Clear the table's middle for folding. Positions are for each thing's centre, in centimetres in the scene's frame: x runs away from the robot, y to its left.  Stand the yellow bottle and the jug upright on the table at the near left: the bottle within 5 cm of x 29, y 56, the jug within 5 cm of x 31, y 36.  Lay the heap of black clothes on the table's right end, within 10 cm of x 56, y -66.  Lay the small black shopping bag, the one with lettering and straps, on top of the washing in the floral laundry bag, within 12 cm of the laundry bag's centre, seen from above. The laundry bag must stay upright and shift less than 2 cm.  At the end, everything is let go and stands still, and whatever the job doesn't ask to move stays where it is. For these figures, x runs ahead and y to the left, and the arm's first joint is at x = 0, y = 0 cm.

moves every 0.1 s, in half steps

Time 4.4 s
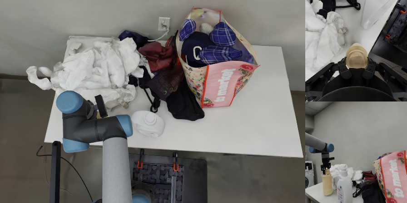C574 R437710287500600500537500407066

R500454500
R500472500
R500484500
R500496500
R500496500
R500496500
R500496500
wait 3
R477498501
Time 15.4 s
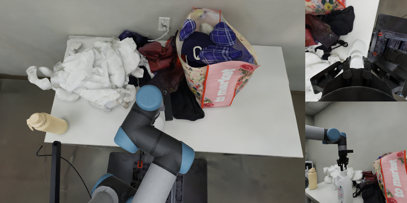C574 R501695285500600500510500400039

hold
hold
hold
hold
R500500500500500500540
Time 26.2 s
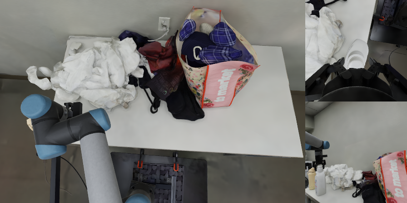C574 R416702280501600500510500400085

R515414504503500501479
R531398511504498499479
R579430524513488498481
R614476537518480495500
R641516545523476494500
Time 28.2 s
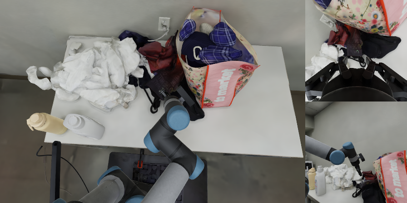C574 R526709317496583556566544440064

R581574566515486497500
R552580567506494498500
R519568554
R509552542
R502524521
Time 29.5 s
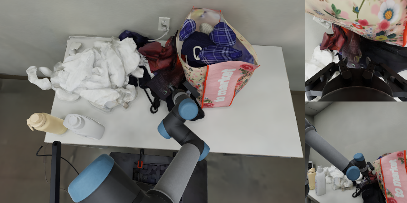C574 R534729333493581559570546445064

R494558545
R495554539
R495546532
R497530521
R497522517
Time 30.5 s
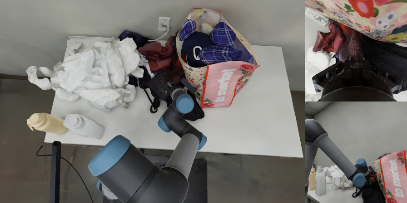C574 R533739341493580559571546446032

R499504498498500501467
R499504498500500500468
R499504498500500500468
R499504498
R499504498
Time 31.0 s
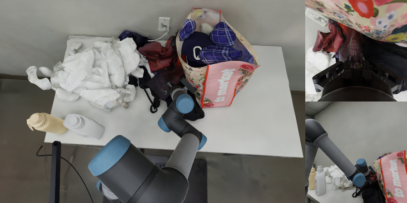C574 R533739341493580559571546446032

R499504498
hold
R494484492
R488466486
R480446477
R477442472500500500473
R464436461500500500476
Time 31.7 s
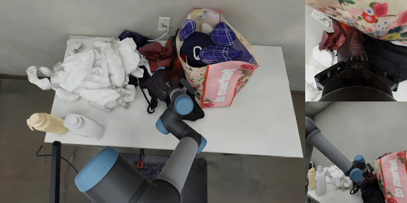C574 R530731337493581559570546446023

R457434454500500500476
R446432445502500499477
R444434441
R444438441
R449442445
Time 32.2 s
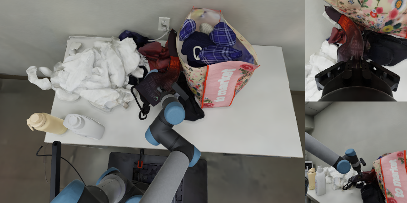C574 R518717324493581559570546446023

R459452457
R466462467
R482478483
R490490492
hold
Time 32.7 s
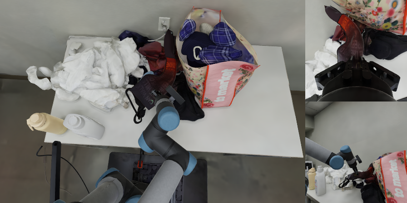C574 R513711319493581559570546446023

hold
R500496500
R500496500
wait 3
R491476501
R482454502
R470416506
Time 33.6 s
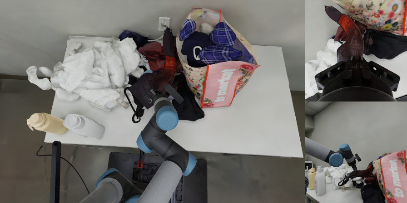C574 R511706319493580559570546446022

R466394506
R464370507
R467362508
R478356510499504498490
R486352512499508498490
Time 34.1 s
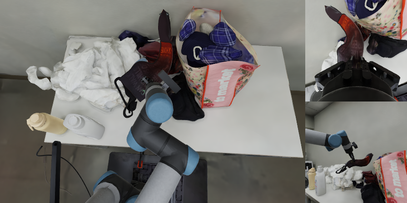C574 R504677321494581559570546445022

R503354515499512498490
R512356521499512498490
R532374534498522497490
R546392544497530495490
R565420558494548492490
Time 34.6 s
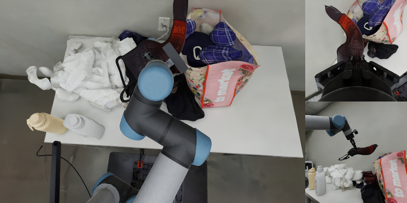C574 R510648328506582557560543433022

R577434564492558491490
R588452574492564491490
R593460578493564490490
R596478583493562490490
R599488583493562490490
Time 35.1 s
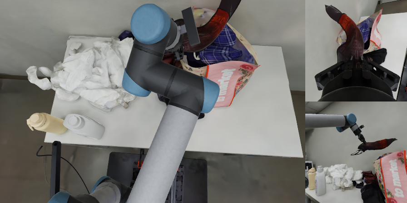C574 R528638343535583544528535411022

R604506587492560491490
R606520590493560490490
R596534583494556492490
R585540573494552492490
R558548550497536495490
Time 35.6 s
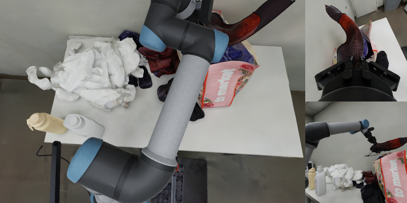C574 R552644363556581516484530406022

R538554535498520497490
R516554516499506498490
R511552509
R505542504
R503530501
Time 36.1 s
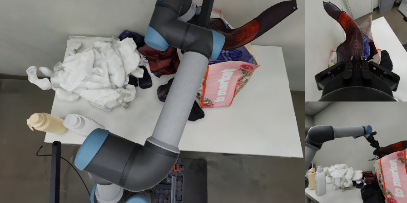C574 R555654366558580513479530407022

R502514499498502501537
R502508499498502501537
R503502501500500500537
R503502501500500500527
R502502499500500500514
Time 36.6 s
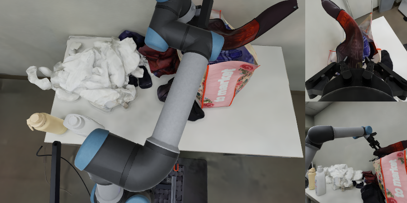C574 R555655366558581512479529407059

hold
hold
hold
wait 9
R486480497
R469458494
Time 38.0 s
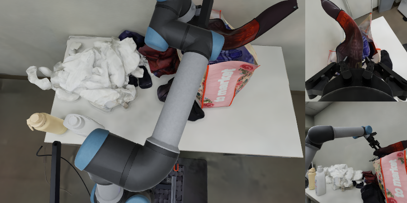C574 R554654366558581512478529407059

R448444465497492502526
R434442438493486504526
R436470396490474507524
R441496376487468509511
R449520359486462512500
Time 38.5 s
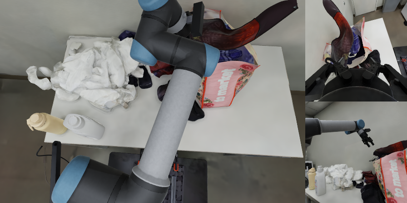C574 R542647346552584515493522403085

R450518360484462513500
R453544368483458514500
R455562376480454513500
R465600408480450513500
R474620436481450515500
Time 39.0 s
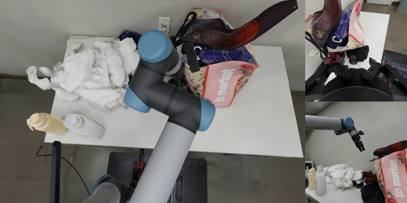C574 R532662319536591518526508404085

R487642477481454515500
R495646496483460514500
R504650514483464511500
R508652516485466510500
R516650521492478506500
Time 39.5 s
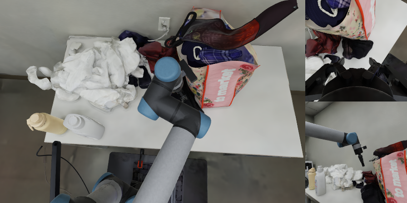C574 R532695319523596515554501416085

R521650520497492502500
R524636518
R523624516
R518594512
R514574510
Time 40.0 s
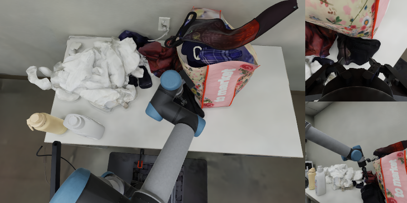C574 R537720323522596515555500416085

R508540504
R503520501
R499504498
R497504499
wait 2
R504526502
R509548506498502501500
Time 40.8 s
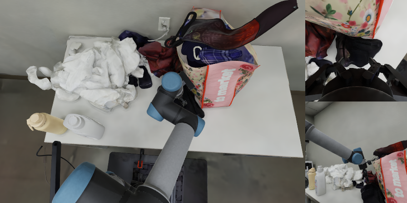C574 R538727324522596515555500416085

R513566508
R513564508
R514556507
R512548507
R508536504
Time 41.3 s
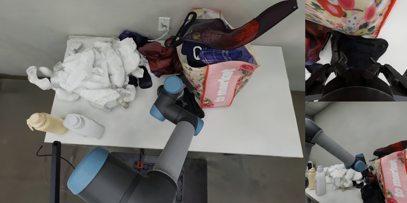C574 R541739325522597514554500416085

R505528504
R504514502500502500460
R503506501500502500460
R502500499500500500460
R500500500500500500460
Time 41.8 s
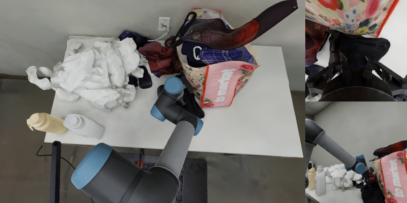C574 R541742326522597514554500416047

R500500500500500500460
R500500500500500500460
R500500500500500500460
R500500500500500500461
R500500500500500500461
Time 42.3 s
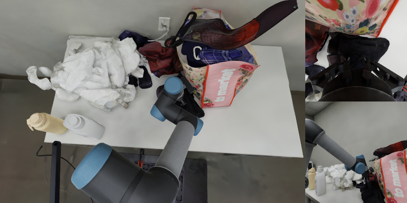C574 R541742326522597514554500416039

R500500500500500500461
hold
hold
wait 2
R495480489
R489460476
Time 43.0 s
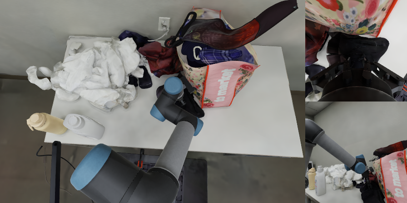C574 R541741325522597514554500416038

R486440464
R486434461
R488426450
R488420443
R490414432
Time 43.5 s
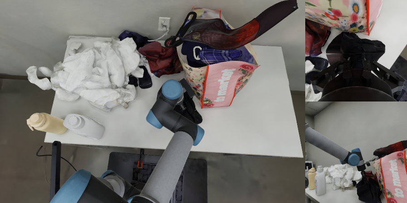C574 R538725314521597513554500416038

R493410428
R495412424
R496416426
R496432440
R496446455
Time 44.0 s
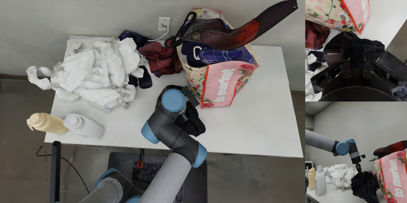C574 R537709299522597513554500416038

R497470478
R501486490
hold
hold
R501496502
R501496502
R501496502
R501496502
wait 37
R521500488
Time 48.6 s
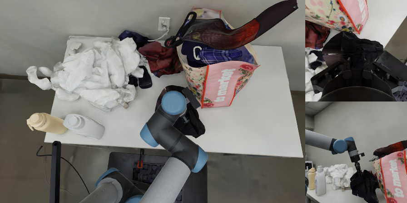C574 R537705296522597514554500416038

R544498476
R578498455
R598498444
R618498436
R624498434
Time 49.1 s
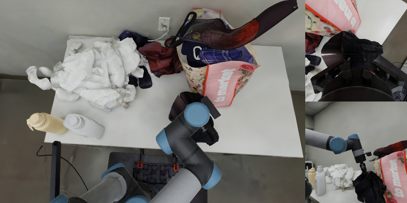C574 R557704285522597514553500415038

R632498438
R634500442
R637500449
R638502454
R640502462
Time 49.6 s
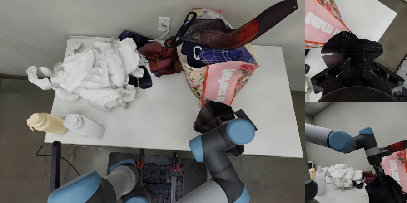C574 R588703273522597514553500415038

R644504467
R644504474
R645506480
R644510488501502502490
R645512494501504502490
